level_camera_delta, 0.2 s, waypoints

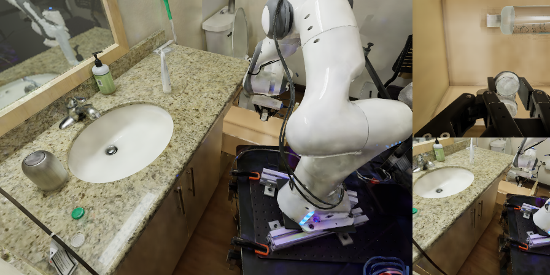R 314 819 916, 3 100 -1, -89 3 45, 33. Camera 608, 0 73 68, 100 0 0

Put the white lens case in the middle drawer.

R501552511501499503467
